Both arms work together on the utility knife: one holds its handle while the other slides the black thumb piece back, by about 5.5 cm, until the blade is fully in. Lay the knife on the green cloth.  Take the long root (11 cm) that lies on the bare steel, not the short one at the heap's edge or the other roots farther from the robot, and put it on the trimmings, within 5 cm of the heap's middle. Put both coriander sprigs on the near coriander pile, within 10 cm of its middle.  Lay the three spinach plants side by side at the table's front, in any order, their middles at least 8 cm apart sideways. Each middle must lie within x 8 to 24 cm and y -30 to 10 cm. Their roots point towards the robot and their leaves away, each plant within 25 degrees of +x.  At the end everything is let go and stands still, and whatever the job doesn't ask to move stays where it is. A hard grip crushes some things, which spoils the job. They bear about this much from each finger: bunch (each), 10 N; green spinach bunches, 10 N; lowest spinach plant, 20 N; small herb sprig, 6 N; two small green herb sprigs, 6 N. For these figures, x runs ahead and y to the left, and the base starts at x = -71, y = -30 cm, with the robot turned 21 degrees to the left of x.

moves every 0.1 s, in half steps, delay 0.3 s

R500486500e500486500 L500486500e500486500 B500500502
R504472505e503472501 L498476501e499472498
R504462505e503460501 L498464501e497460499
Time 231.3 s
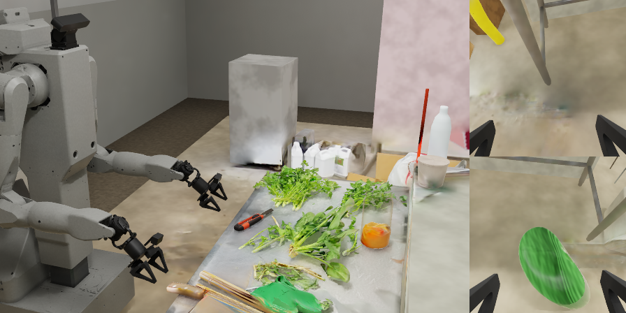C520 R437745644570564468470486406090e298709700 L486745783575564485468516407089e340709822 E500538

R503458503e503456501 L498458501e499456498
R501456502e500456500 L498458501e497456499
R501456502e500456500 L498456501e499456498
R500456500e500454500 L500456500e500454500
R501456502e501454502 L500456500e500454500
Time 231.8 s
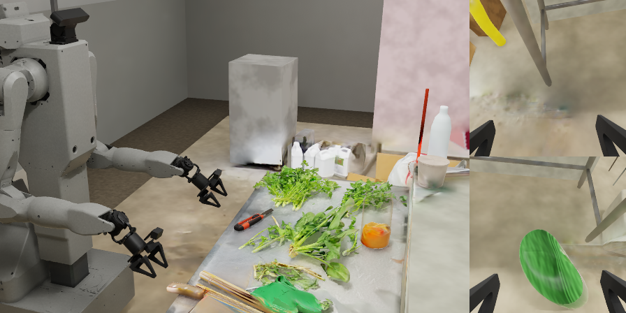C520 R437738644570564468470486406090e298704700 L486739783575564485468516407089e340704822 E500538

R501456502e501454502 L501454502e500454500
R501456502e502454499 L500454500e500454500
R503456501e502456499 L500454500e500454500
R503456501e502456499 L500454500e500456500
R501456504e501456502 L500456500e500456500
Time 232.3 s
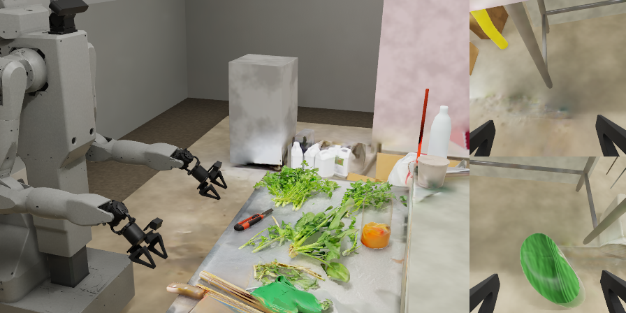C520 R437730644570564468470486406090e298695700 L486730783575564485468516407089e340695822 E500538

R501456502e500454500 L500456500e500454500
R501456502e500454500 L501454502e500454500
R501456502e500454500 L500454500e500454500
R501456502e501456502 L500456500e500456500
R501456502e503456501 L500454500e500456500
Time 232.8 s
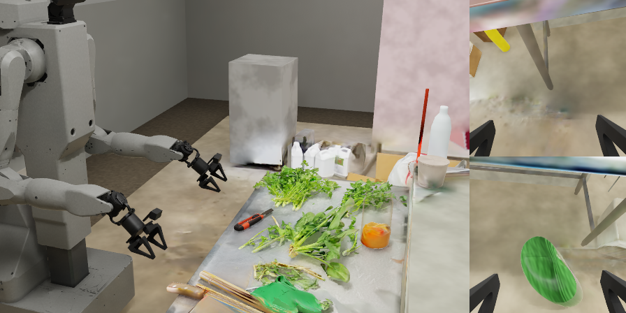C520 R437721644570564468470486406090e298686700 L486721783575564485468516407089e340686822 E500538

R503456503e502454499 L500454500e500454500
R503456503e502454499 L500454500e500454500
R500456500e500454500 L500454500e500454500
R501456502e501456502 L500456500e500454500
R501456502e501456502 L501456502e500454500
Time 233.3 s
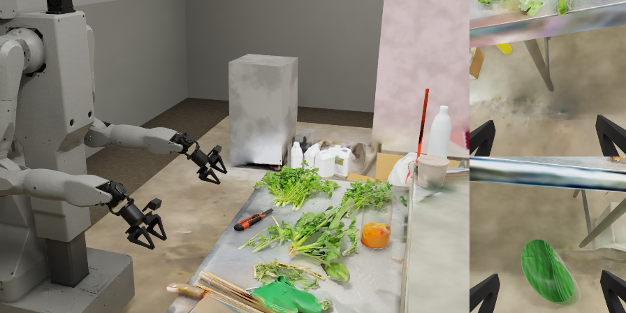C520 R437712644570564468469486406090e298678700 L486713783575564485468516407089e340678822 E500538

R501456502e500456500 L501456502e500454500
R501456504e500454500 L500454500e500454500
R503456503e502454499 L500454500e500454500
R503456501e502456499 L500454500e500454500
R501456502e501456502 L500456500e500456500
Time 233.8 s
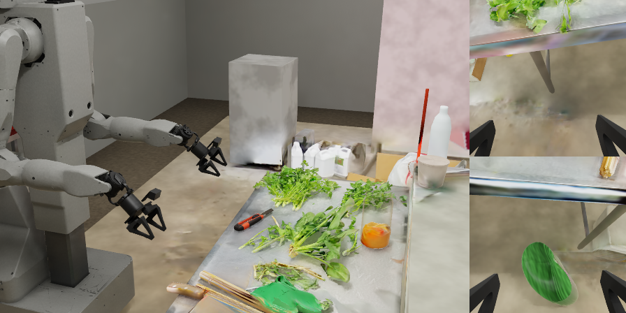C520 R437703644570564468469486406090e298669700 L486704783575564485468516407089e340669822 E500538

R501456502e501456502 L500456500e500456500
R501456502e500454500 L500454500e500454500
R501456502e500454500 L500454500e500454500
R501456502e500454500 L500454500e500454500
R501456502e501456502 L500456500e500456500
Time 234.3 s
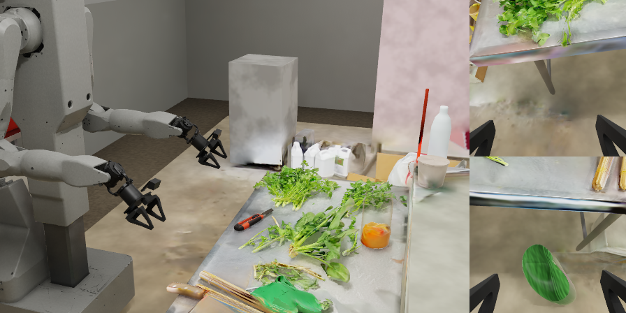C520 R437695644570564468469486406090e298660700 L486695783575564485468516407089e340660822 E500538

R501456502e500456500 L500456500e500456500
R501458504e500454500 L500454500e500454500
R503456501e502454499 L500454500e500454500
R503456501e503454501 L500454500e500454500
R501456502e501456502 L500456500e500456500
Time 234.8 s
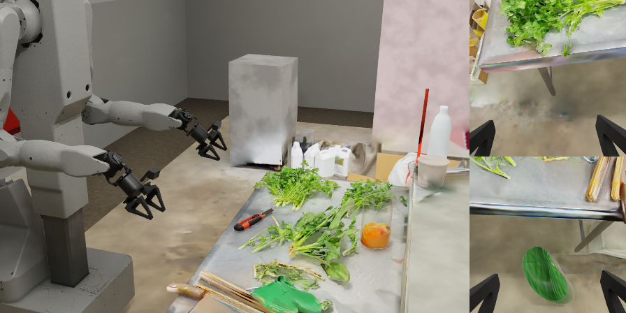C520 R437686644570564468469486406090e298651700 L486686783575564485468516407089e340651822 E500538

R501456502e500456500 L500456500e500456500
R501456504e500454500 L500454500e500454500
R503456503e502454499 L500454500e500454500
R501456502e501454502 L500454500e500454500
R500456500e500456500 L500456500e500456500
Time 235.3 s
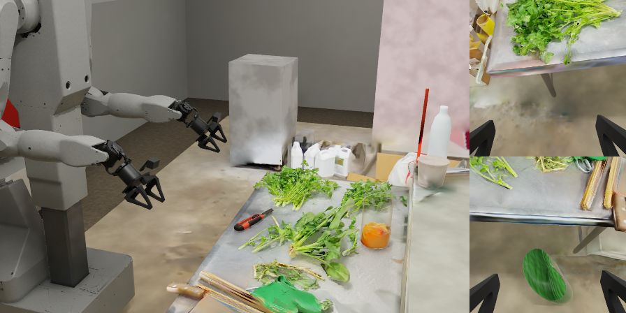C520 R437677644570564468469486406090e298643700 L486678783575564485468516407089e340643822 E500538

R501456502e500456500 L500454500e500456500
R501456502e500454500 L500454500e500454500
R501456504e501454502 L500456500e500454500
R501456504e503454501 L500456500e500454500
R503456501e502456499 L500454500e500454500
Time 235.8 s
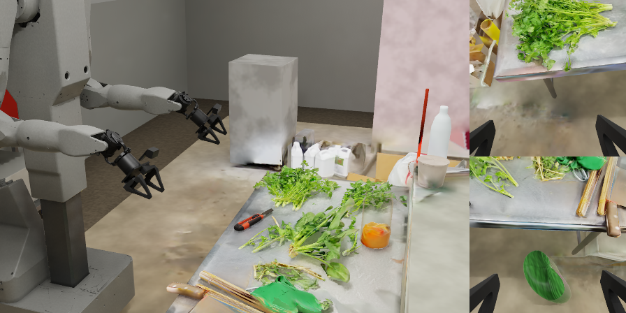C520 R437668644570564468469486406090e298634700 L486669783575564485468516407089e340634822 E500538

R503458501e502456499 L500456500e500456500
R501472502e500470500 L500470500e500470500
R501486502e500484500 L500484500e500484500
R501496502e500494500 L500494500e500494500
Re501498502 Le500498500
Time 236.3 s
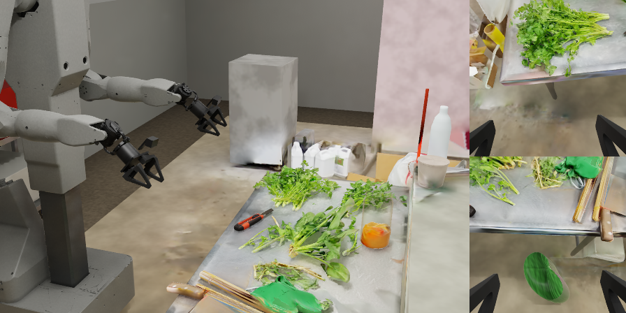C520 R437660644570564468469486406090e298626700 L486661783575564485468516407089e340626822 E500538

Re501498502 Le500498500
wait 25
B505501501
B509503502
B514504503
B517505503
R500496500 B519506503
B519506503
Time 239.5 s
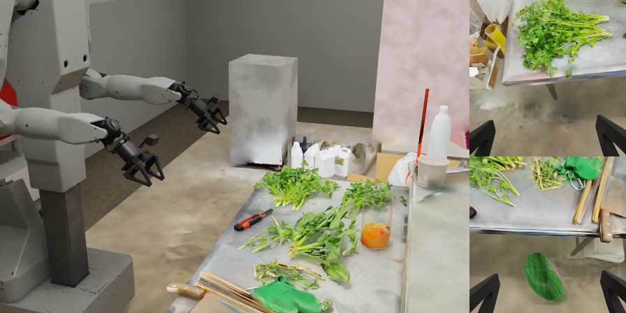C520 R439660644570564468470486406090e300625700 L487660784575564486468516406089e342625822 E500538

B519506503
B519506503
B519506503
B519506503
B519506504
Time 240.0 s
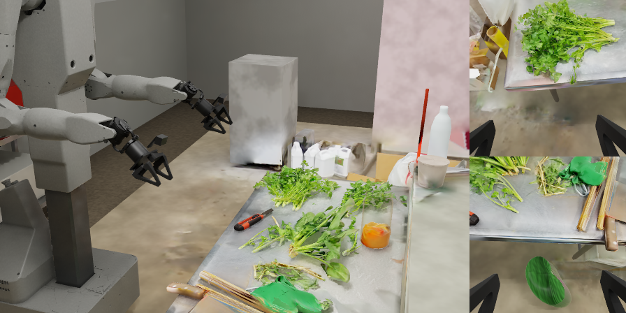C520 R446660644570564469470486405090e306625700 L493660785575564486469516406089e347625822 E500538

B519506503
B519506503
B519506503
B519506504
B519506504
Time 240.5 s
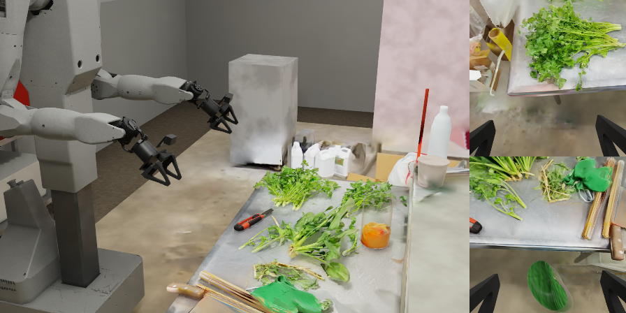C520 R453660645570564469471486405090e313625699 L499660786575564487470516406089e353625821 E500538

B519506503
B519506503
B519506503
B519506503
B519506503
